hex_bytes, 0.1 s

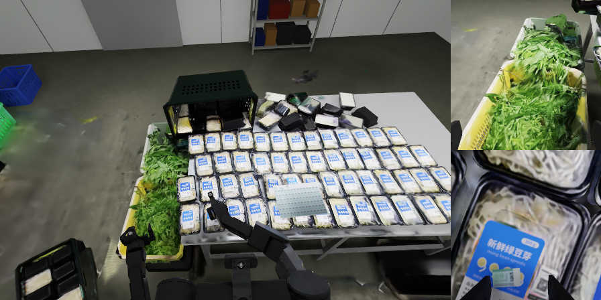R -76 1215 517, -18 91 37, 89 0 46, 42. L -446 1123 395, -24 34 91, 97 1 25, 99. Camera 1335, -1 79 62, 100 2 0

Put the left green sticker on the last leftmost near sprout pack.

7FC8A87D47E480A82C917800800800800800800028
